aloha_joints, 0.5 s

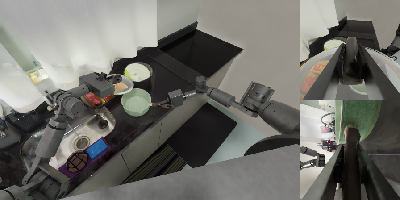R joints 145 -57 -152 -37 -40 -66 160, 624 -195 95, 1 96 -27, 14 -26 -95, 17. L joints 56 96 -68 -85 -11 53 8, 687 58 337, 64 -70 -32, -74 -68 1, 16. Torso joints 294. Base. Head -11 52. Camera 61 -12 891, 61 -13 -78, -20 -98 0
[0.973, 1.678, -1.188, -1.480, -0.199, 0.923, 0.138, 0.17, 2.531, -0.988, -2.660, -0.652, -0.702, -1.158, 2.798, 0.17, 0.294, 0.000, 0.000, 0.000, -0.200, 0.899]

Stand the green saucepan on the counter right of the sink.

[1.056, 1.719, -1.110, -1.089, -0.280, 0.299, 0.268, 0.00, 2.508, -1.025, -2.572, -0.577, -0.774, -1.207, 2.774, 0.00, 0.294, 0.000, 0.000, 0.000, -0.199, 0.899]
